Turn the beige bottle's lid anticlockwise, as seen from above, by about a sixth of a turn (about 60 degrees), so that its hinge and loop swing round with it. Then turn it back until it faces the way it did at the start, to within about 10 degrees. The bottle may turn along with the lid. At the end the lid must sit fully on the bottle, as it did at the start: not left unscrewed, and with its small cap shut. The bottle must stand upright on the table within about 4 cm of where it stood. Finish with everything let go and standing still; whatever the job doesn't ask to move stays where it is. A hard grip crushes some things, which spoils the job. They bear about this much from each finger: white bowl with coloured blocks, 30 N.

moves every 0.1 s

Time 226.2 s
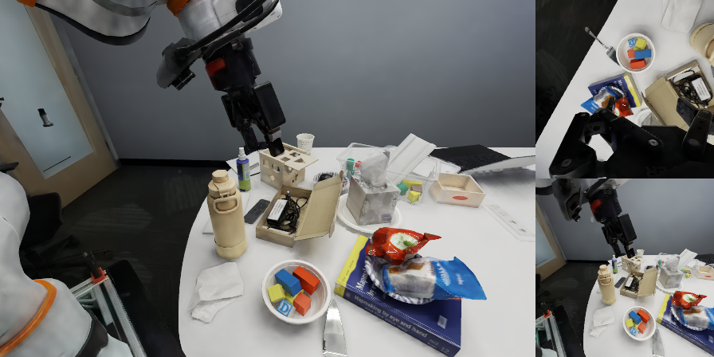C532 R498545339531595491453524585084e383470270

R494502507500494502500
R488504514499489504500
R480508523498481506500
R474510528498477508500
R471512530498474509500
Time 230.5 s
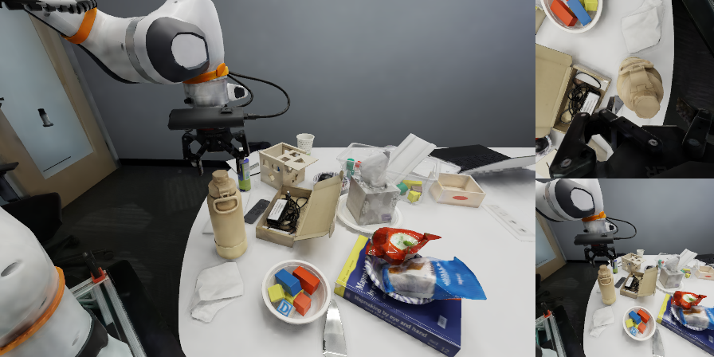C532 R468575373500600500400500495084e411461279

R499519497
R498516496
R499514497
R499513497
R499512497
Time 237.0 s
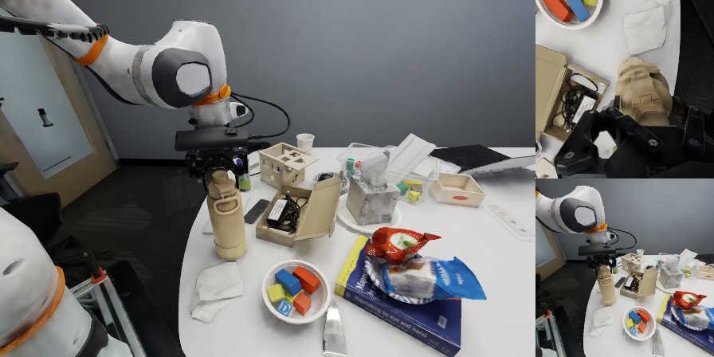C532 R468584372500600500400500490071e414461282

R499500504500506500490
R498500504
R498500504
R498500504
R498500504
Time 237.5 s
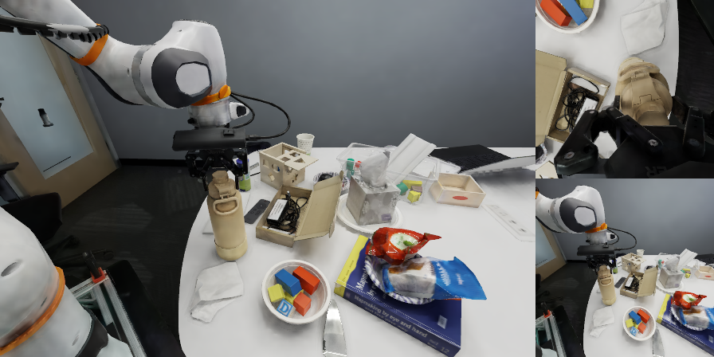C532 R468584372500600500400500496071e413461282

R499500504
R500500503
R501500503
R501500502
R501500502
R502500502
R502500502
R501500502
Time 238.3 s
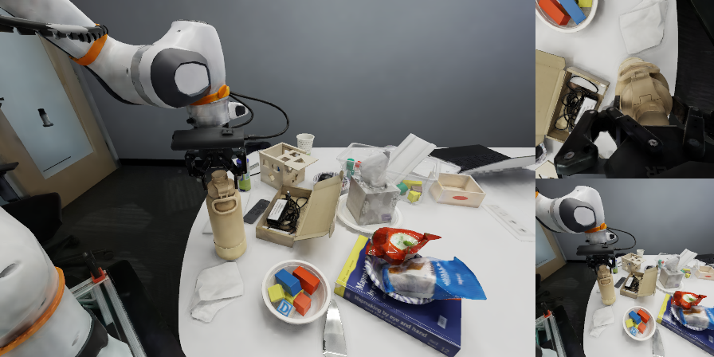C532 R468584372500600500400500496071e413461282

R501500502
hold
hold
hold
hold
hold
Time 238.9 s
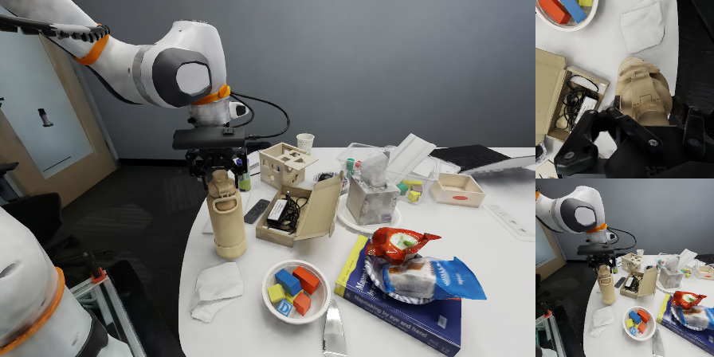C532 R468584373499600500400500496071e413460283

R500500500500500500514
R500500500500500500514
R500500500500500500514
R500501499499500500508
R499502498
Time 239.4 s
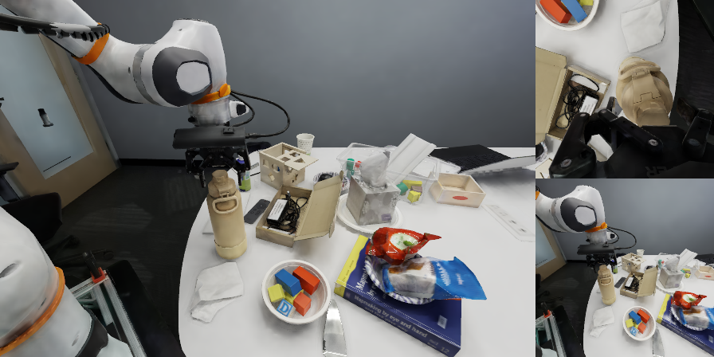C532 R468583373500600501400500496085e413460283

R499502498
R499502498
R500501498
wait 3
R500490499
R500481499
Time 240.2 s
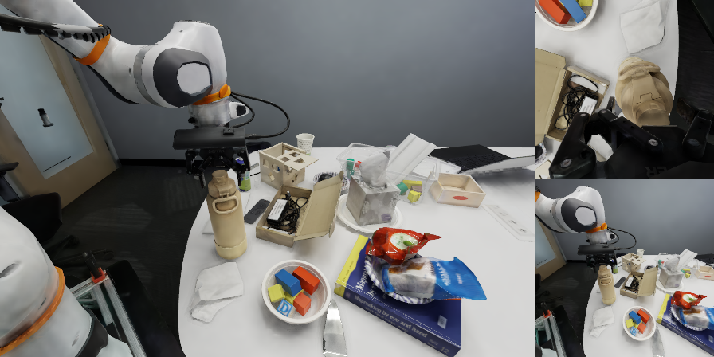C532 R468583373499600500400499496085e413460283

R500464498
R500449497
R499438496
R498433495
R498451495
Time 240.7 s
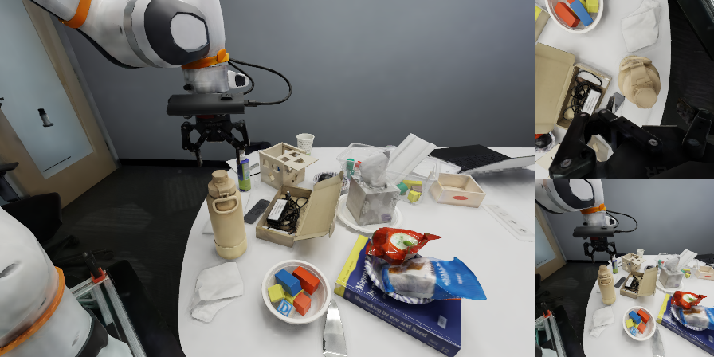C532 R469568374499600499400499496085e410461278

R498471494
R498489494
R498497494
R498499495
R498499495
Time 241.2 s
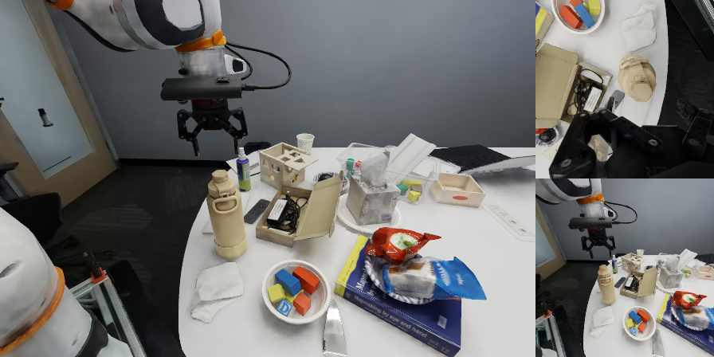C532 R468562373499600500400499496085e408462274

R499499496
R499498497
R500498497
R500498498
R500499498
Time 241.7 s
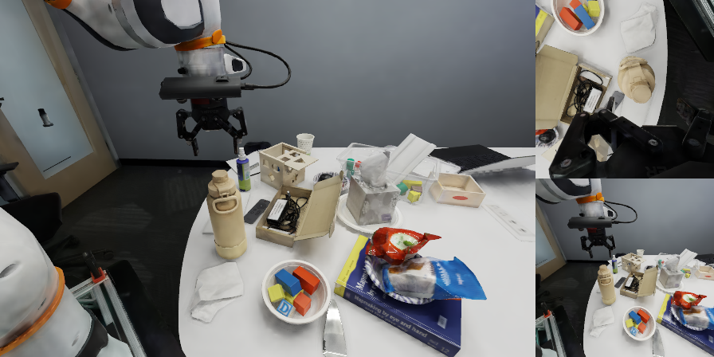C532 R468561373499600500400499496085e408462274

hold
hold
hold
hold
hold
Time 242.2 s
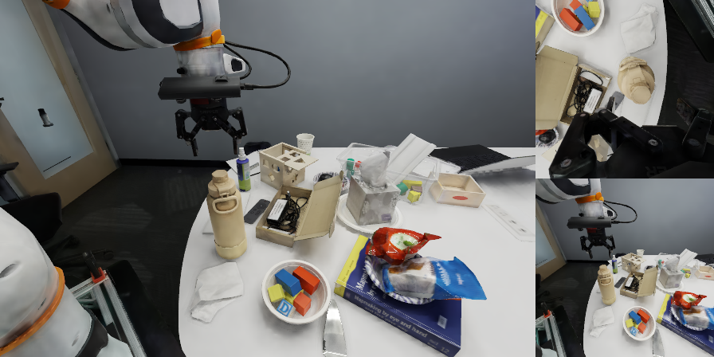C532 R468561372499600499400499496085e408462273

hold
hold
hold
hold
hold
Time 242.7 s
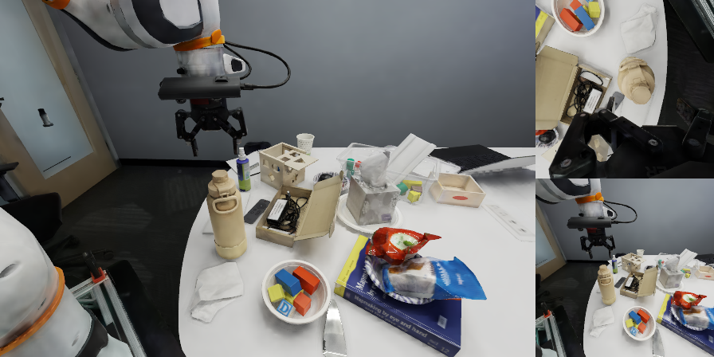C532 R468561372499600499400499496085e408462273

hold
hold
hold
hold
hold
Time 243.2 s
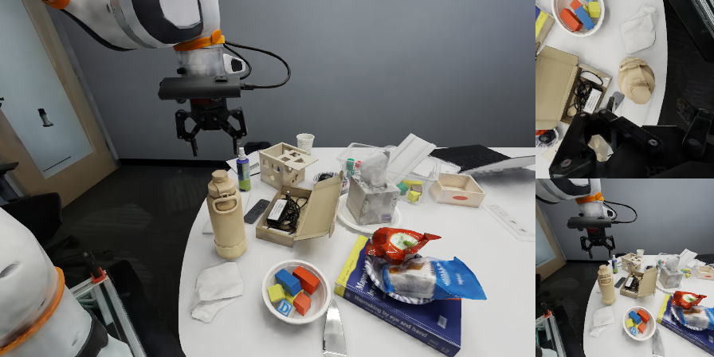C532 R468561372499600499400499496085e408462273

done
